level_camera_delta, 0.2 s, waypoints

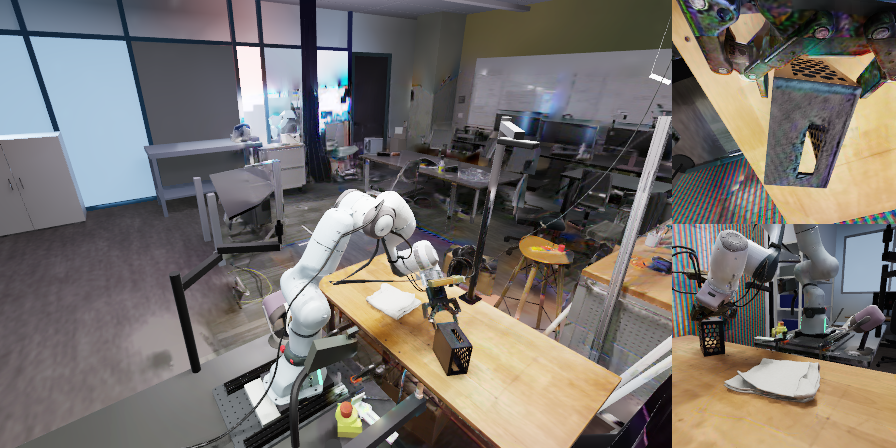R 427 881 1014, 19 69 -70, 97 -1 25, 89. Camera 1000, 0 40 92, 100 0 0

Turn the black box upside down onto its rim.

R501506493502513502500
